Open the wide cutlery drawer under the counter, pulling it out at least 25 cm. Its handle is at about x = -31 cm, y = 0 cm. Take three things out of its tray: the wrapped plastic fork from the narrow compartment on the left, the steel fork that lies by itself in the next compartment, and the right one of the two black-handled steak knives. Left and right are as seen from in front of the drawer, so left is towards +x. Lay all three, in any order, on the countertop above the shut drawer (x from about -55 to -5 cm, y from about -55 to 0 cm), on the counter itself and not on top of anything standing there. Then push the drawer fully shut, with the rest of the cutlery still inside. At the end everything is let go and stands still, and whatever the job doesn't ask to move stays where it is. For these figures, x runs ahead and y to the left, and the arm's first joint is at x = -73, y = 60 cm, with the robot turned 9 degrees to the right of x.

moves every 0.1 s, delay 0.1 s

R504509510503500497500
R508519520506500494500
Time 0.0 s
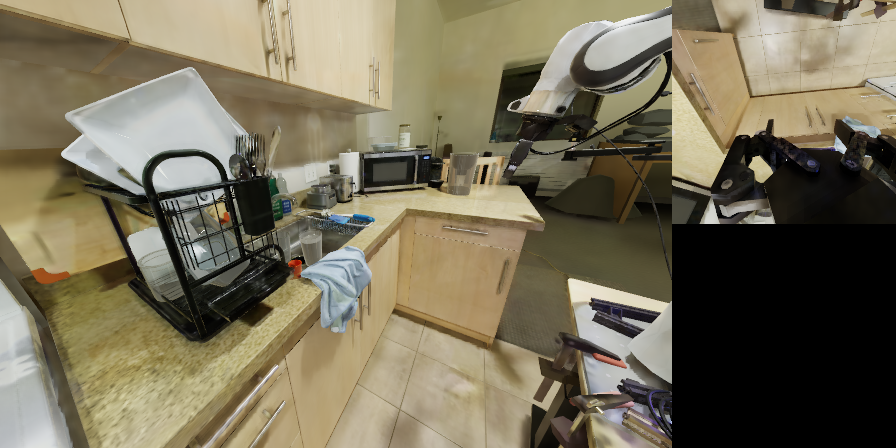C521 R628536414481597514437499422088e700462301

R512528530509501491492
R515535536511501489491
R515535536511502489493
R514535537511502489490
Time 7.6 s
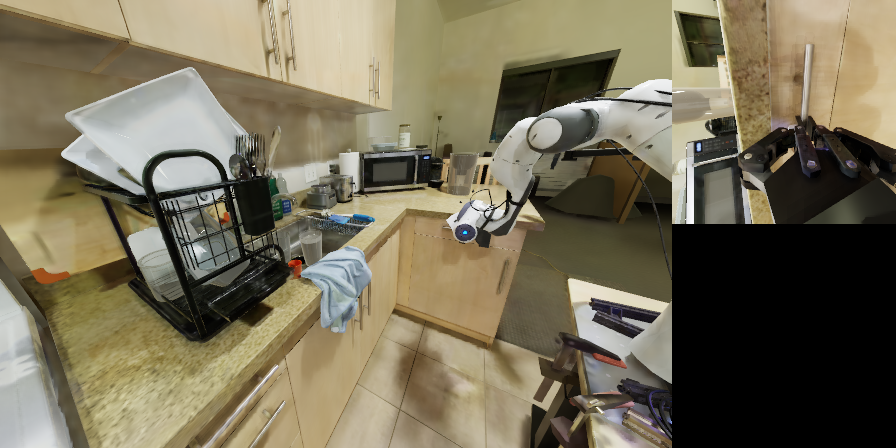C521 R666620508551534579482594471012e647500393

R502499501
R495499490
R488499479
R480500467
R472500454
R472500455
R468500448
R466500445
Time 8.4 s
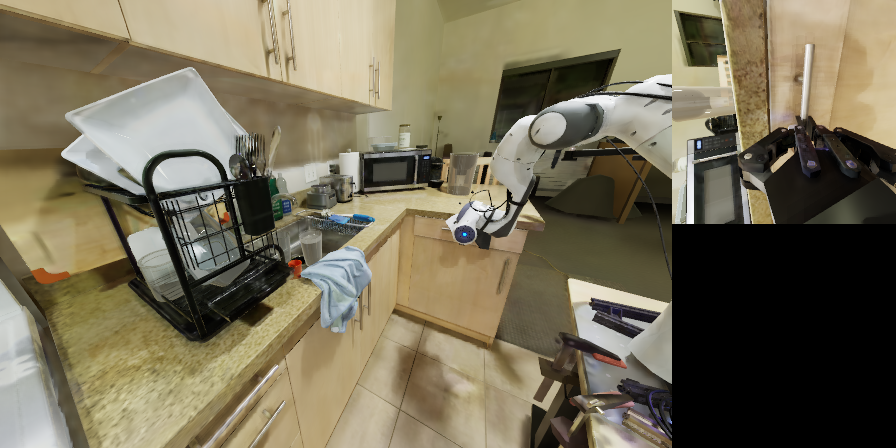C521 R661620501551534579482594471012e646497391

R471500453
R469500450
R468500448
R473500456
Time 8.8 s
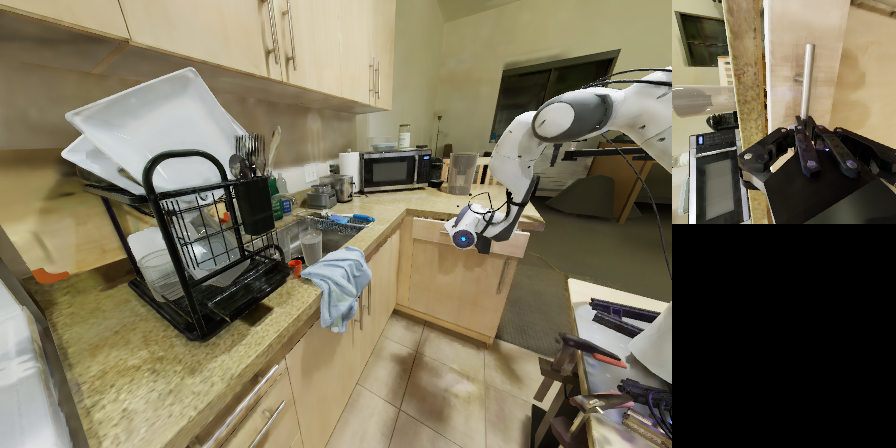C521 R655621491551534579482594471012e642494387

R471500452
R469500450
R474500457
R472500453
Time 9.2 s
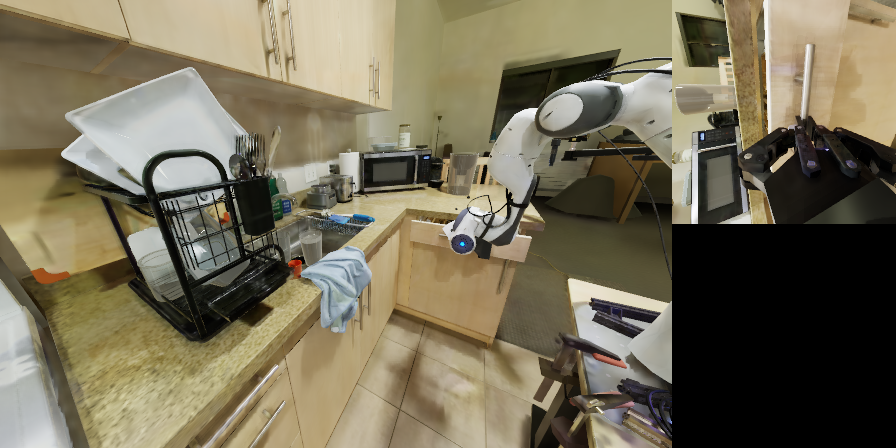C521 R649621482551534579482594471012e639491384

R470500450
R474500457
R472500454
R470500451
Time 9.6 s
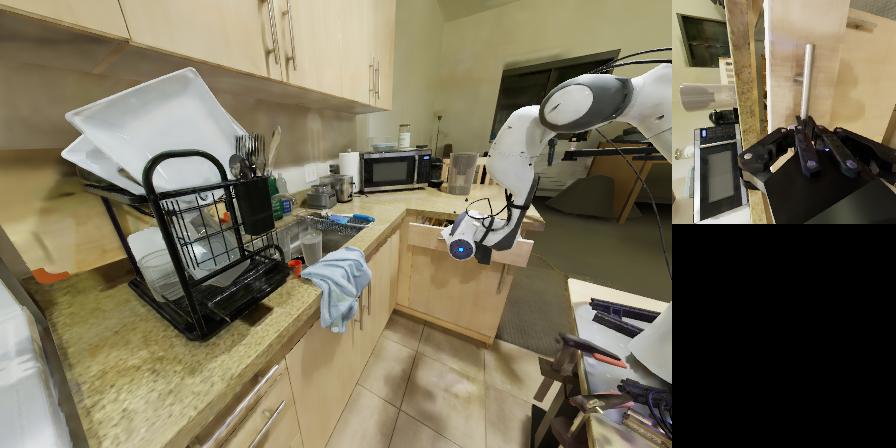C521 R643621473552534578482594470012e636489381

R475500458
R473500455
R471500452
R476500460
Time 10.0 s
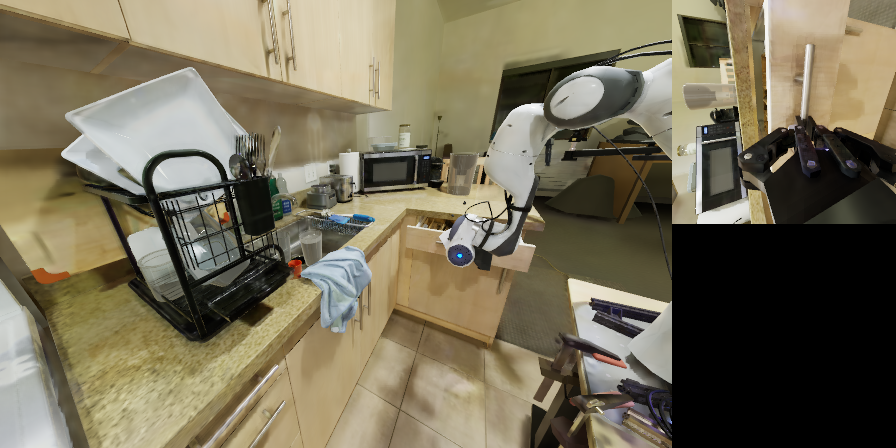C521 R637621464552534578482594470012e633488378

R474500456
R472500453
R476500460
R474500457
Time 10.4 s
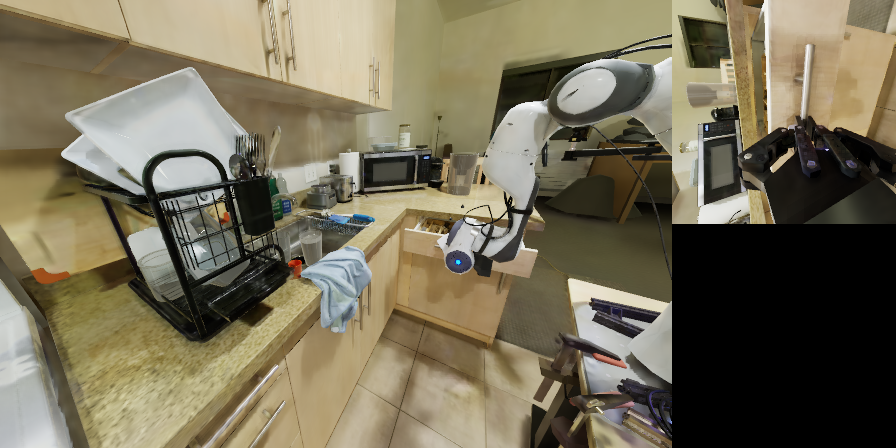C521 R631621455552535578482594470012e630487374

R472500454
R477500461
R475500458
R473500455
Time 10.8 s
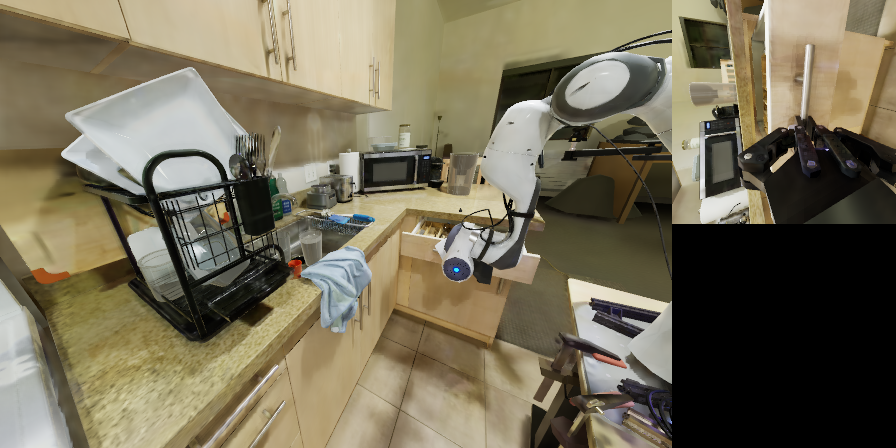C521 R625621445552535578482594470012e627486371

R478500463
R477500461
R477500461
R481499467
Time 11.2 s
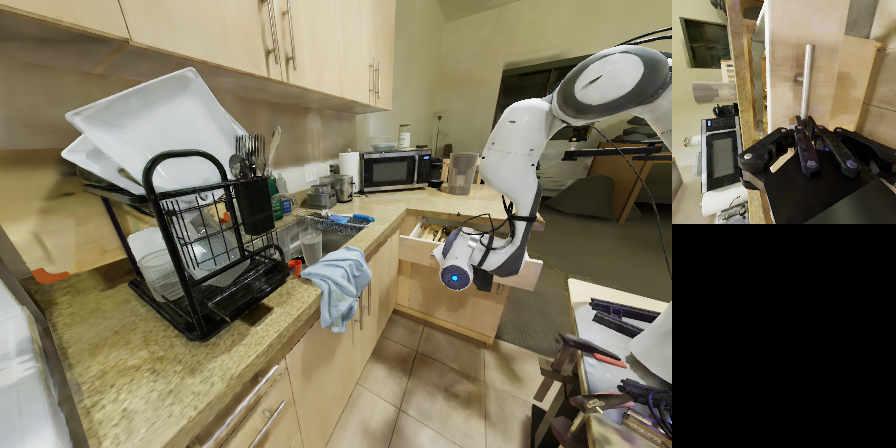C521 R619621437552535578482594470012e624486368

R482499468
R484499471
R486499474
R489499479
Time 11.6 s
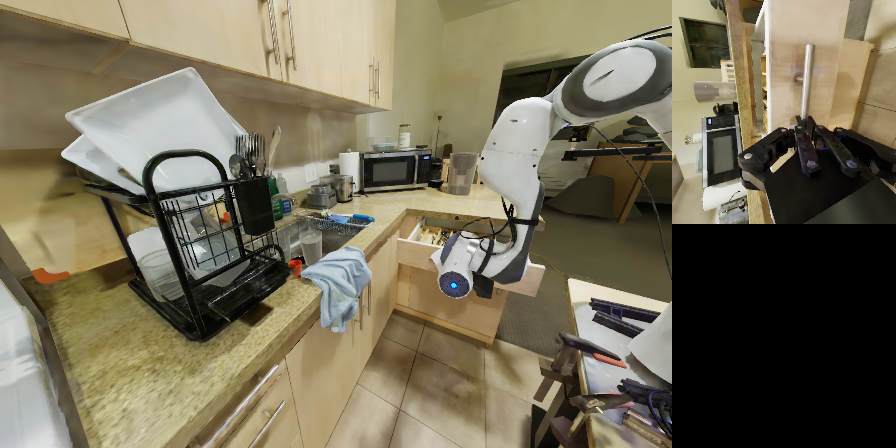C521 R615622430552535578482594470012e622486365

R491499482
R492499484
R492499484
R492499484
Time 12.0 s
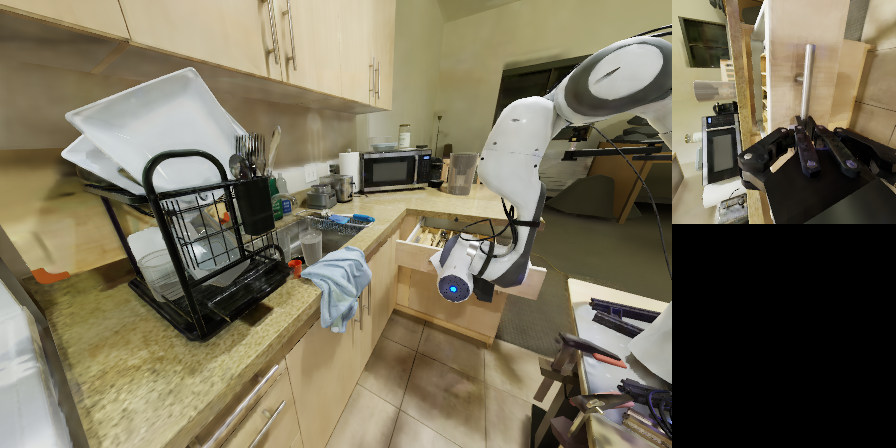C521 R613622427552535578482594470012e621486364

R492499483
R491499482
R493499485
R495499487
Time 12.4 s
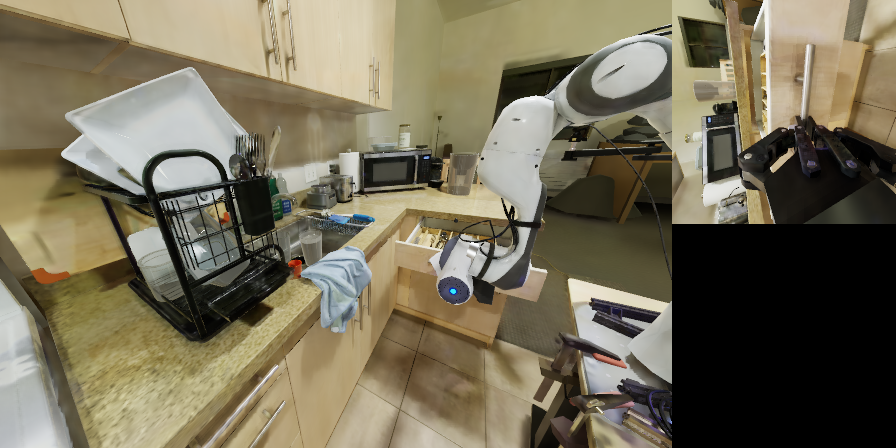C521 R611622425552536578482593469012e620486363

R496499490
R497499491
R497499491
R497499491
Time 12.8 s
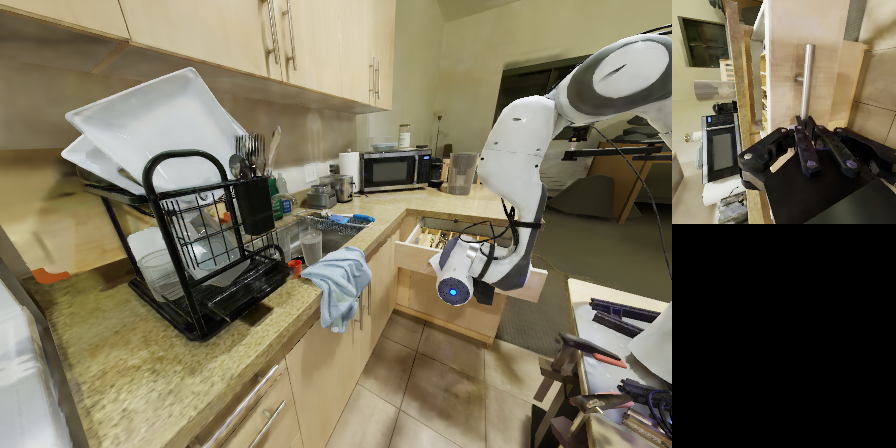C521 R611622424552535578482594470012e620486363

R497499491
R497499491
R497499491
R497499491
R497499491
R497499491
R497499491
R497499491502500500515
R497499491502500500515
R497499491502500500515
R500498493502500500507
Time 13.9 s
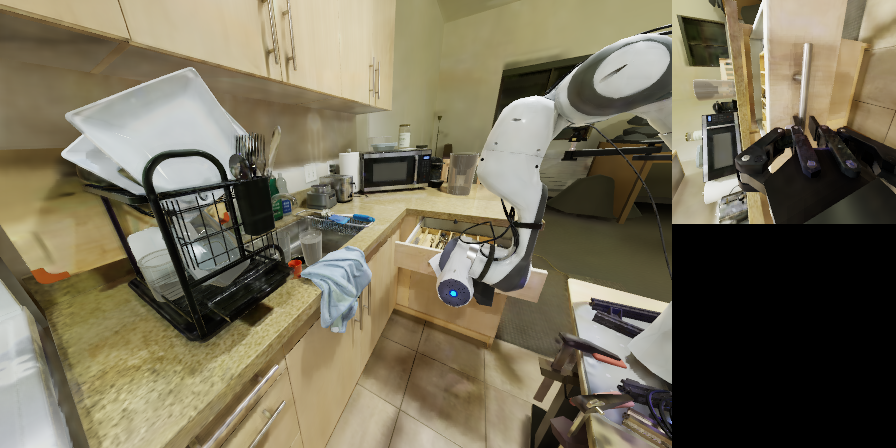C521 R609622423550536579482593469027e619486362

R506497498
R509496502502502499500
R509496504
R507497503
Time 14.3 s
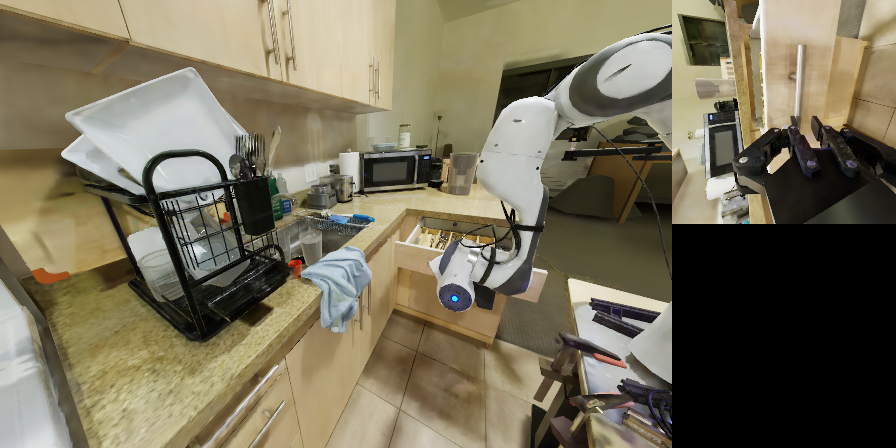C521 R609622422551534579482594471027e618487361

R504499502
R503499500
hold
R494493490499500501500
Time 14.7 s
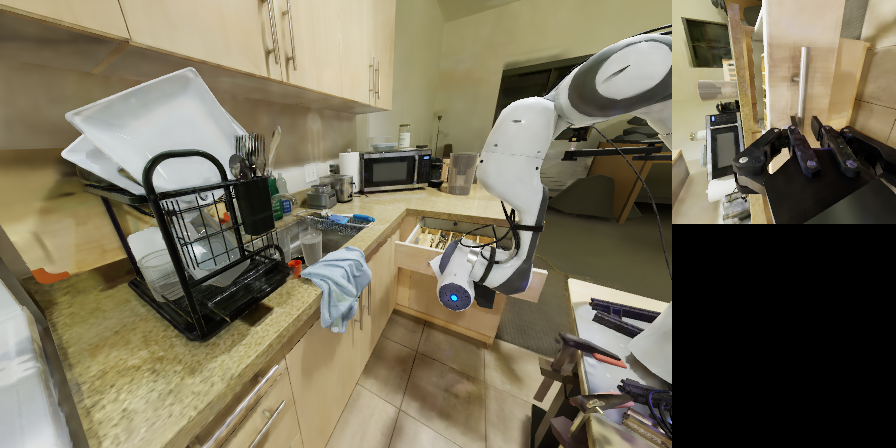C521 R610621422551534579482594472027e618486361

R487487481498500502500
R483471482492500506500
R481455487486499509500
R484445497480498512500
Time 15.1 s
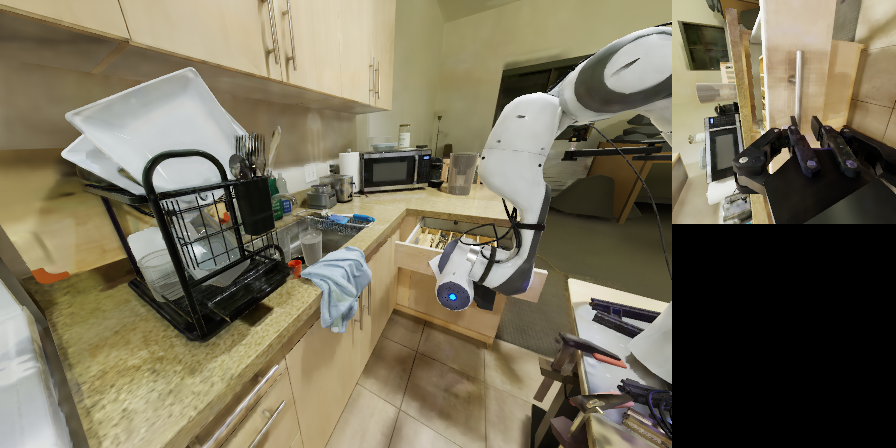C521 R607618418552538577478592469027e622481359

R489440506477497514500
R494445517476497516500
R497453523476496516500
R497467530477496516510
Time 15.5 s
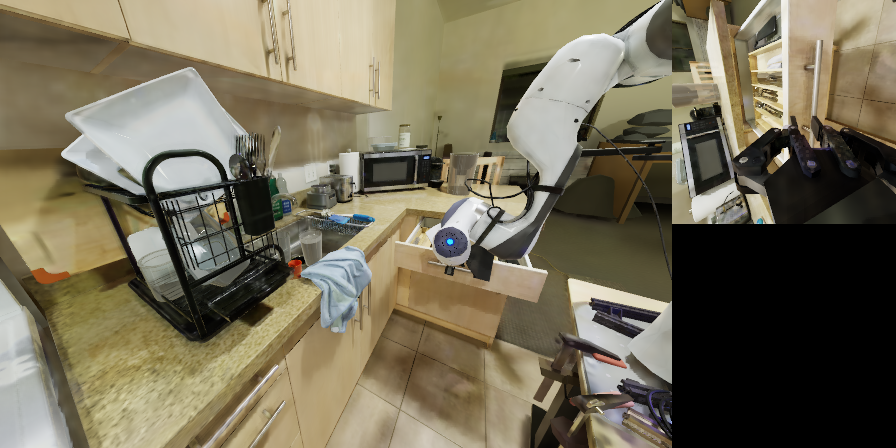C521 R603604422545561565464579450027e637468353

R497479536479495516510
R496489530483495513508
R494497533485495512508
R490500538486495512508
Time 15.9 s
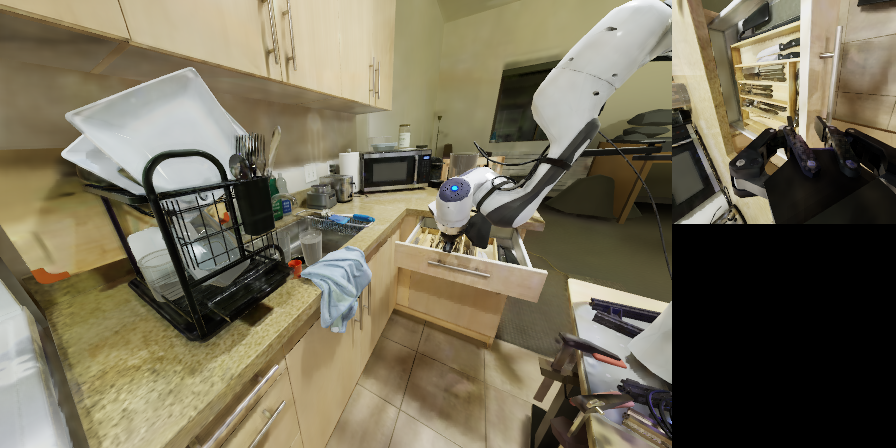C521 R605599432535577553454563438037e648463351

R487502542486495512508
R487503548486495512508
R487506552486495513508
R486507552486495513506
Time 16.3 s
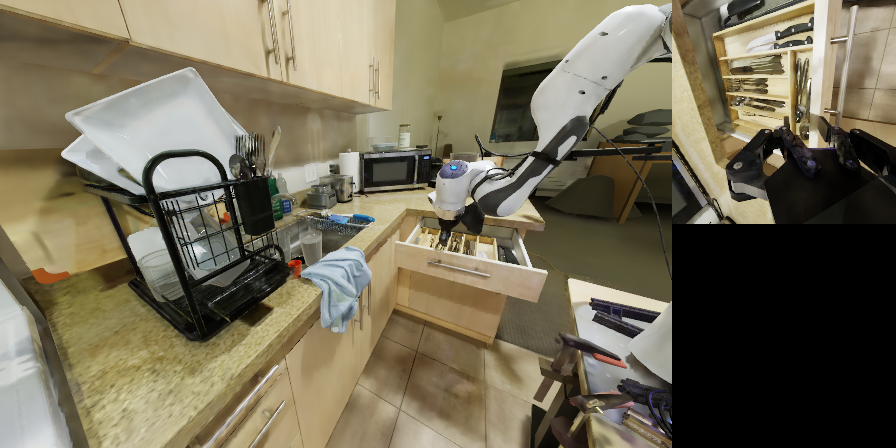C521 R604599443525587542448549430053e651464356

R486508554486495513508
R485508556487495513508
R484507554488495513506
R483507556488494514507
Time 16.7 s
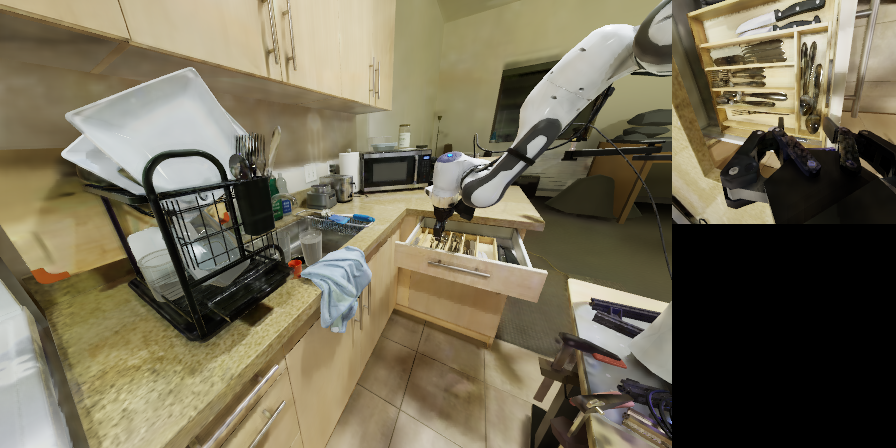C521 R604600456515595528443532424061e653468365

R483508557488494514507
R485507556488495513507
R488510556488495512508
R488512556488495511508
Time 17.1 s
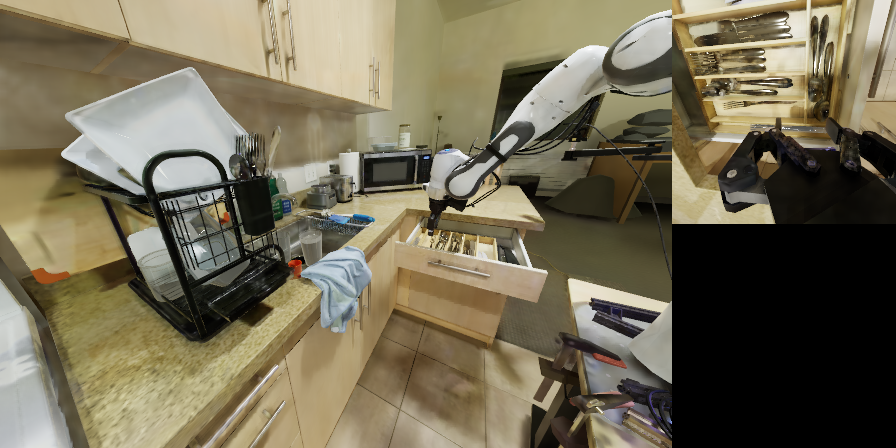C521 R603602470502599516440514421069e656475376

R489512552489495510506
R490517552490495509500
R491521552490494509500
R492520545492495508500
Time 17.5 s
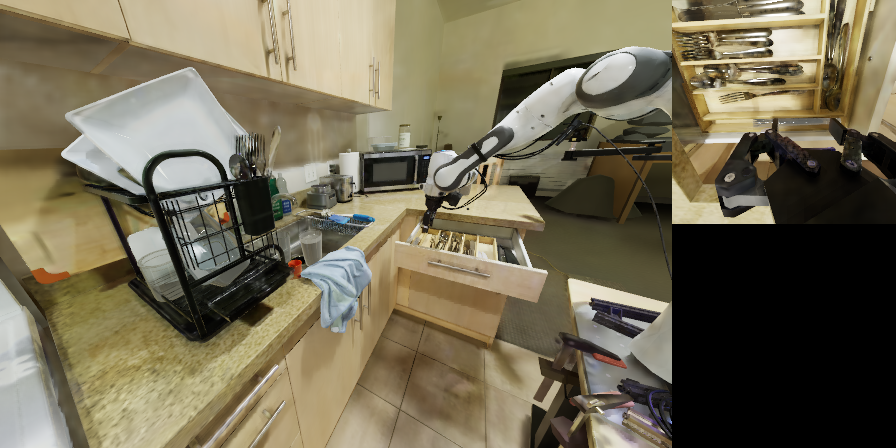C521 R603606481494600505441501419075e659486386

R493524546492494507500
R495525544493494506500
R495523541494495505500
R496522537496495505500
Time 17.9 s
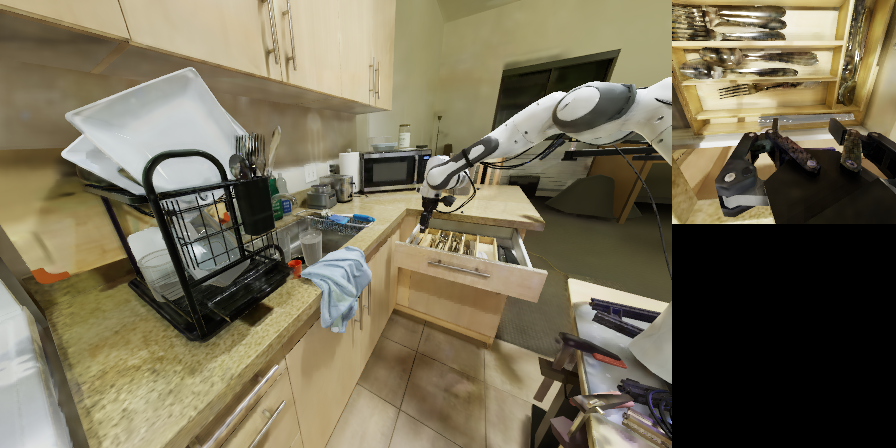C521 R603613491490599496443491418075e659499395

R497520533497496504500
R497518529498496504500
R497515525499496503500
R496510520500496502500
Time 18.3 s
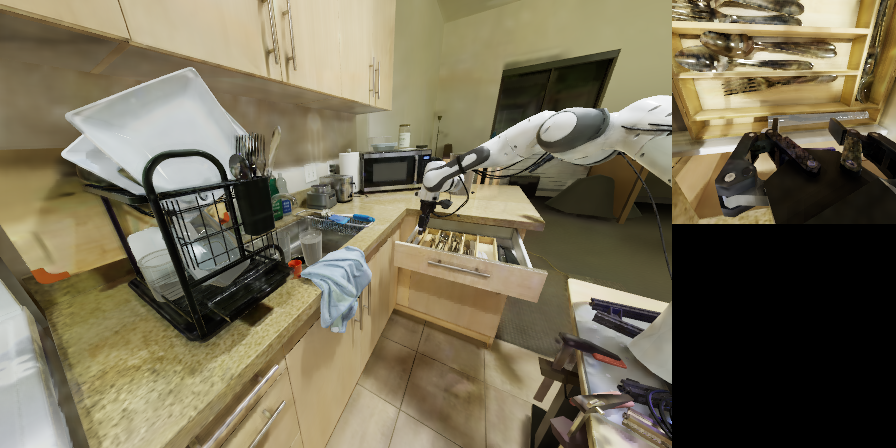C521 R604618497487599492444486418075e659510399

R497508517501497501500
R497506514501497501500
R499506513501497501500
R500507513501497501500
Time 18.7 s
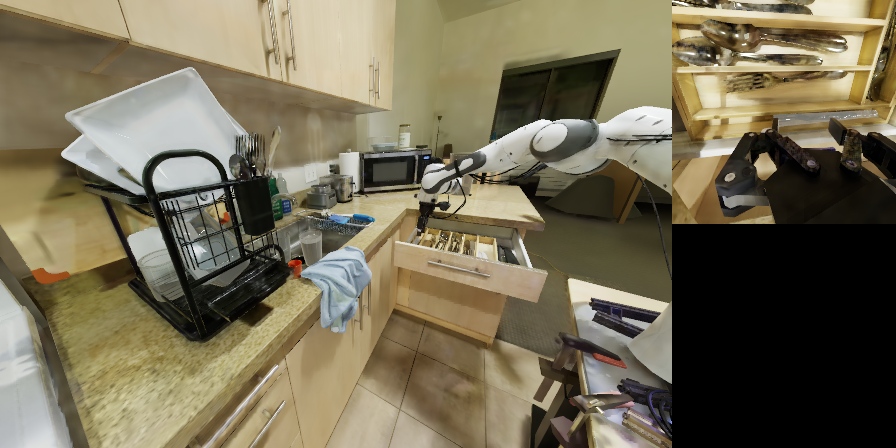C521 R604621499486599491445485418075e658515401

R501508513501497501500
R501507512502497500500
R500505510502497500500
R499502508502496500500
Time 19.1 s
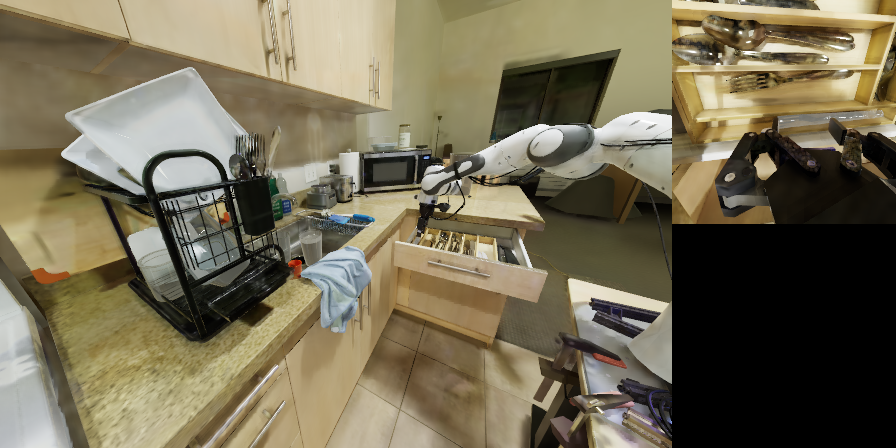C521 R604623501485599491444485418075e657518402

R499500508502496500500
R499499508502496500500
R500499507502497500500
R500500506
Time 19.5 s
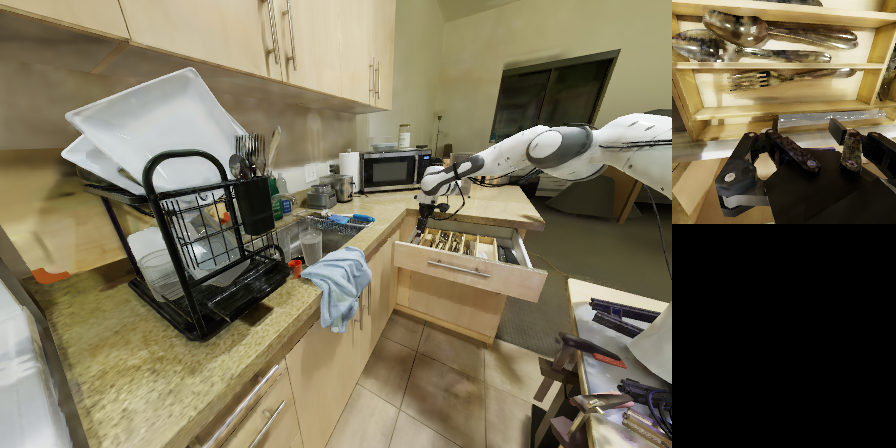C521 R604623502485599492446485417075e657519402

R501501504
R501501502
hold
hold
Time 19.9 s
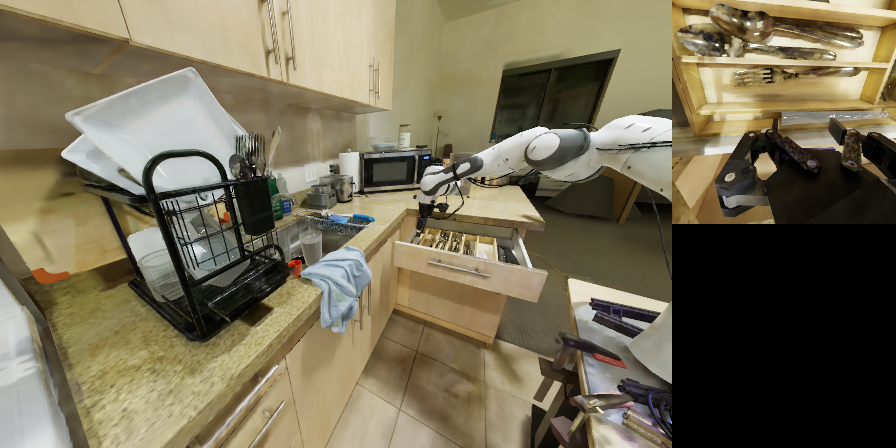C521 R604623503486599493447486416075e656520402

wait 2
R500506501
R500512503
R499518503
R498522503
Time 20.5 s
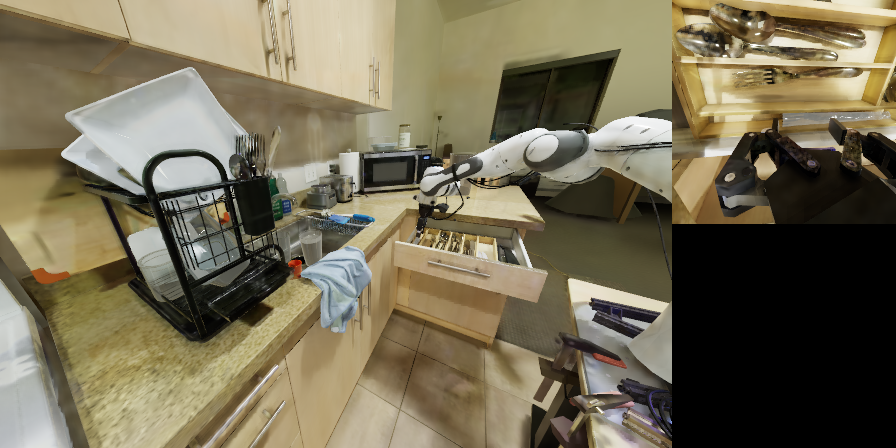C521 R604625503486599492447486416075e656522402

R496524503
R496525504
R492520498
R488515491
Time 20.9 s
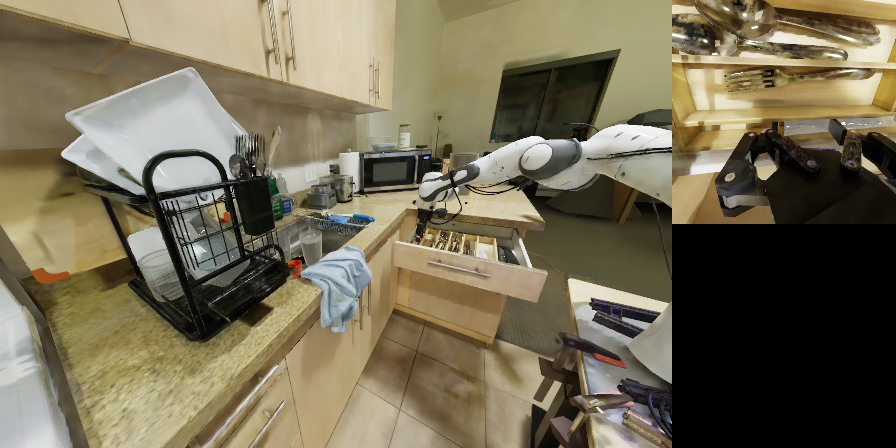C521 R603632502486599491447485416075e654527402

R485508484499500499500
R484504479498501498500
R488501481498501498500
R490500479497502497500
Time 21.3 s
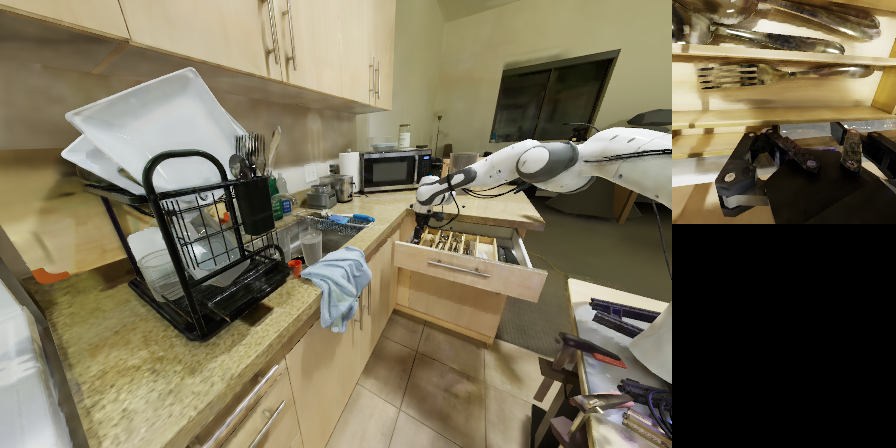C521 R599635499487599489449484416075e653528402

R491499478496502497500
R491499477496502497500
R492499478496502497500
R494499481497502497500
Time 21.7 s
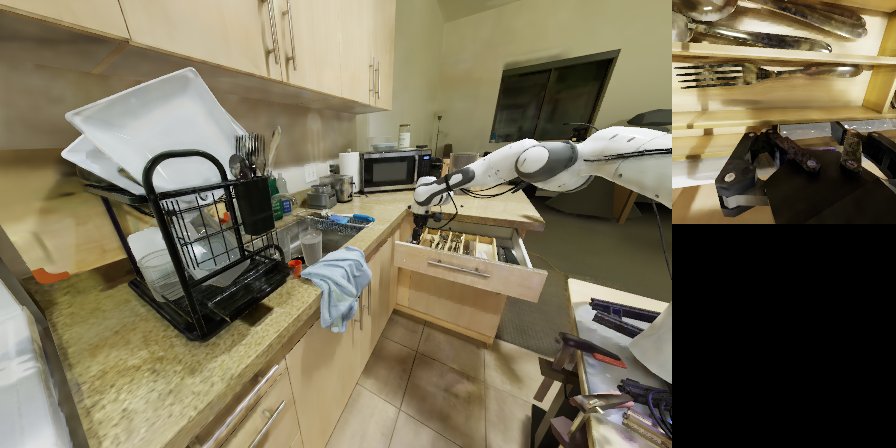C521 R597635495489598486449483416075e651527402

R495499482497502498500
R495499483498502498500
R495499482499503499500
R494499481499503499500
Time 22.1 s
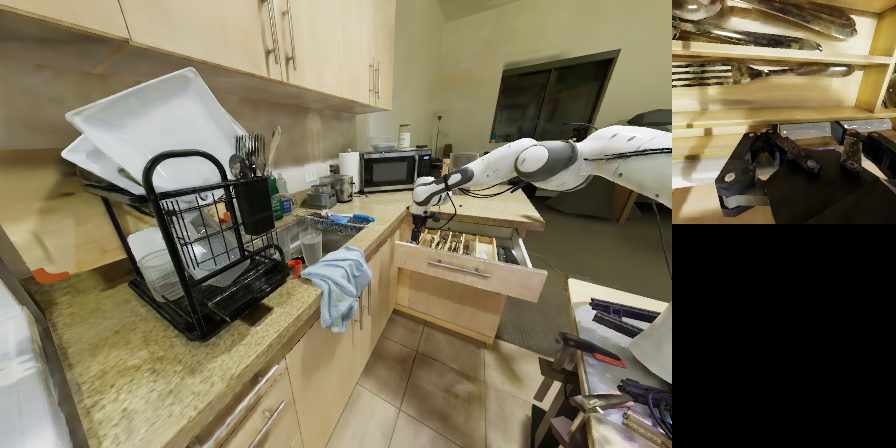C521 R596635493490598485449482416075e650526401

R496500483499503499500
R498500487
R498500489
R498500489
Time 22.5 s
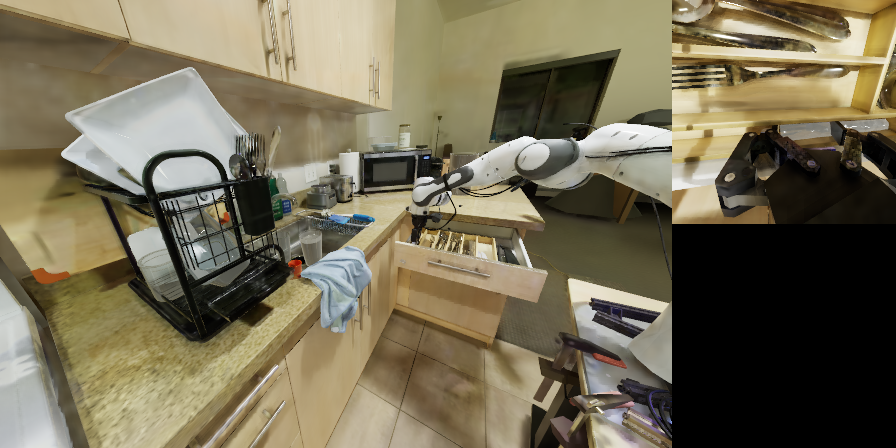C521 R595635492490598484448481416075e650525401

R497500489
R497500489
R498500488
R500502487
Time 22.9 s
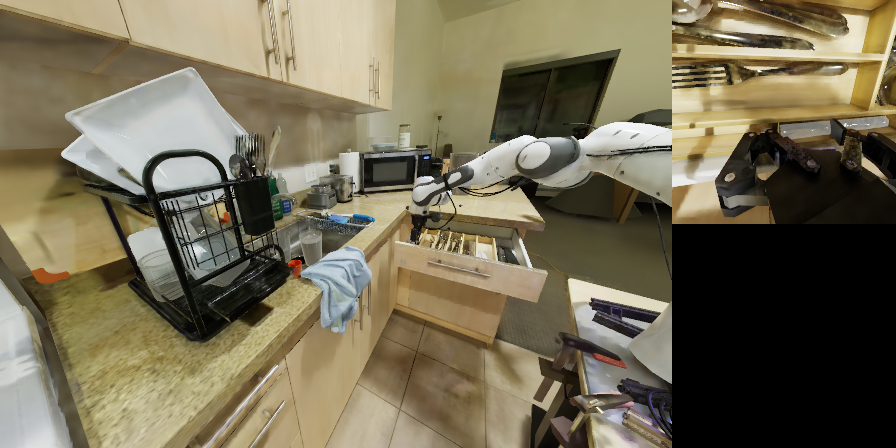C521 R595633492490598486446483417075e650524401

R500505487
R500508488
R499509489
R497508491
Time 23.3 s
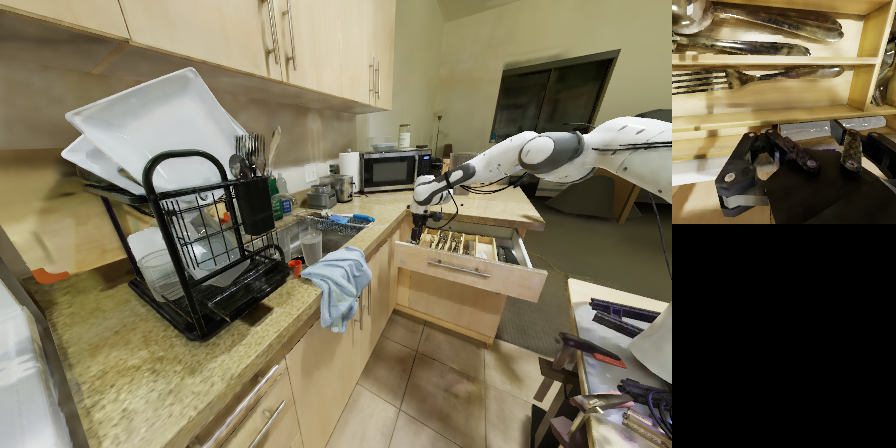C521 R596633491490599486446483418075e651521401

R495505492
R495504493
R495503493
R495503493
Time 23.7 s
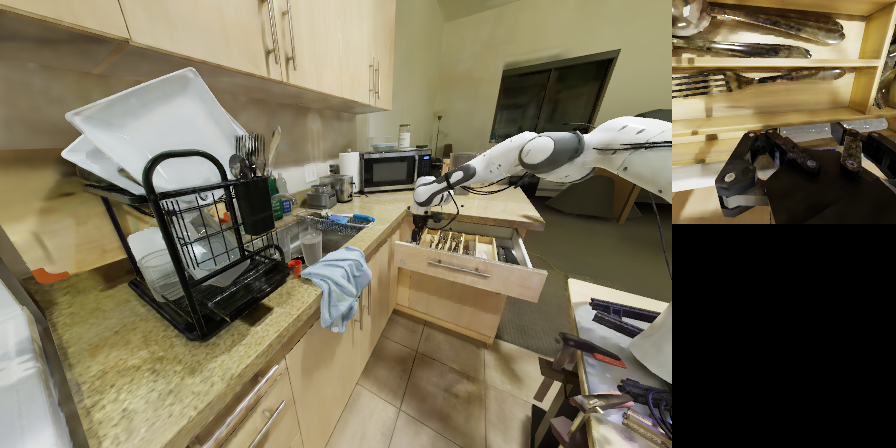C521 R596634491490599486446483418076e651521401

R495503493
R495503493
R495503493
R495503493
R495503493
R495503493
R495503493
R495501493499499500500
R495500493499499499500
R496497494500499498500
R496494494501499497500
R497490495503499496500
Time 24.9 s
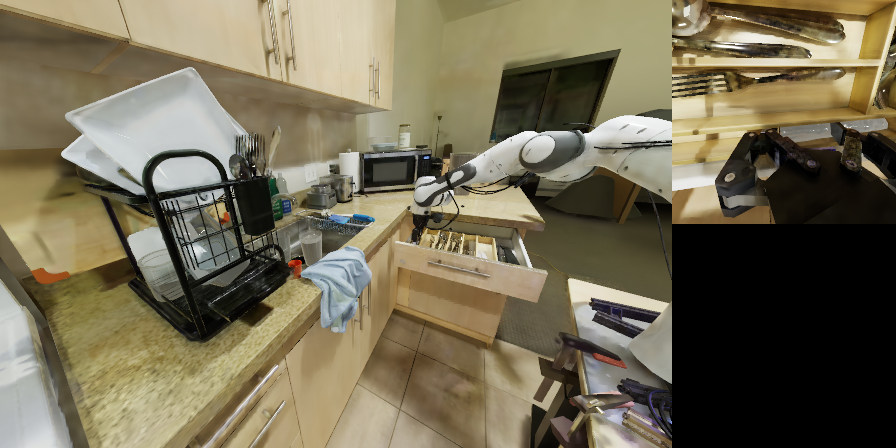C521 R596633491490599487446484418076e651519401

R498487495504499495500
R498484496505498494500
R498482496506498493500
R498482496506498493500
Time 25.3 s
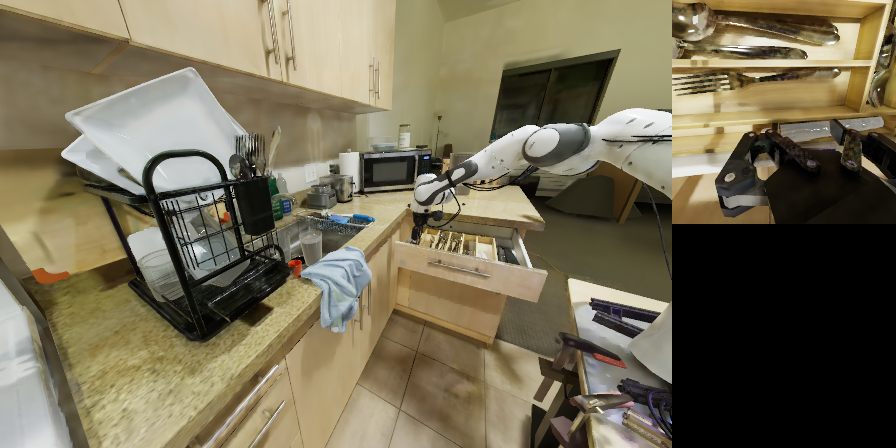C521 R596630491493599492445489417076e651514399

R499482496507499493500
R498484497506499494491
R499485497506499494491
R499491497505493495493
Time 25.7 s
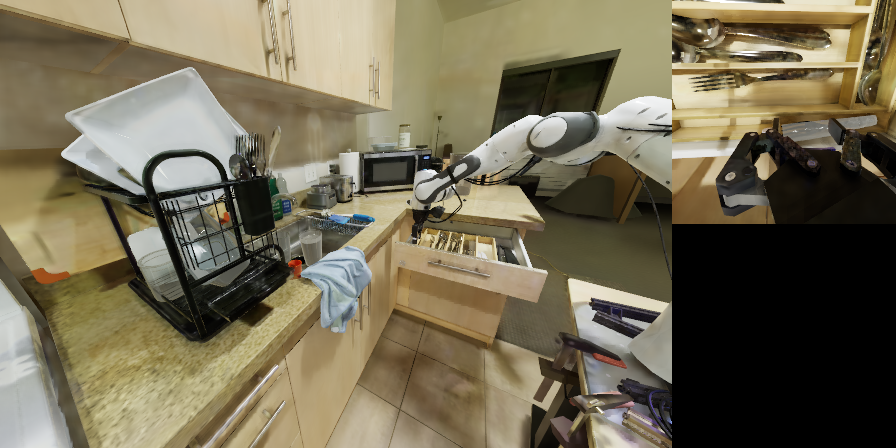C521 R596624491497600498444496417066e650508397

R498497495504488495500
R499501496504484495492
R499503497504482496492
R499504498505480495491
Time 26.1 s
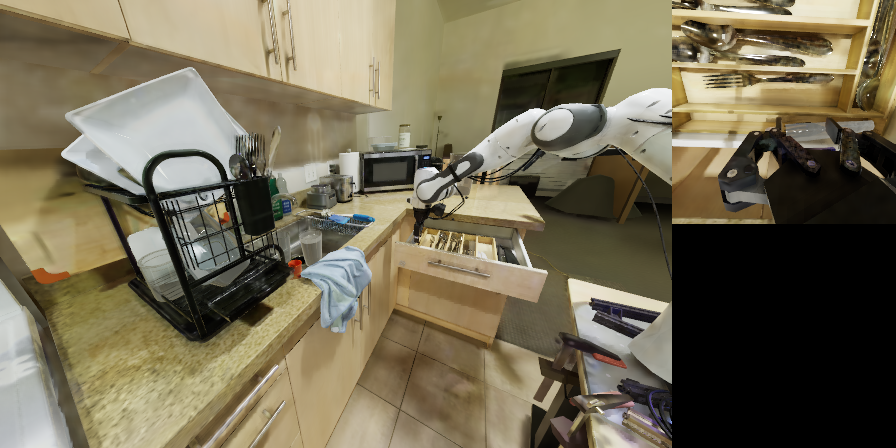C521 R598622490501600502451502413059e650504395

R496505495505479494500
R495505497507482493500
R494504499508486493500
R493502500507489494500
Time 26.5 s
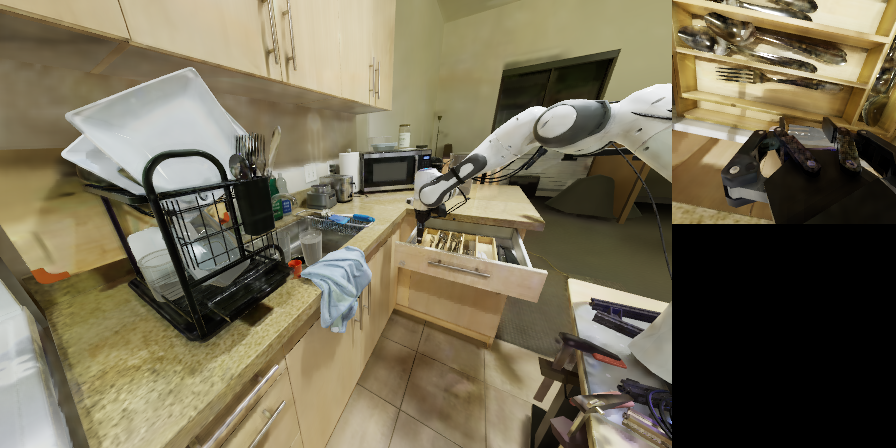C521 R600623490505600508464509407058e650502394

R493500502505492495500
R492499503503494496494
R492499505502496497494
R492499505502495498489
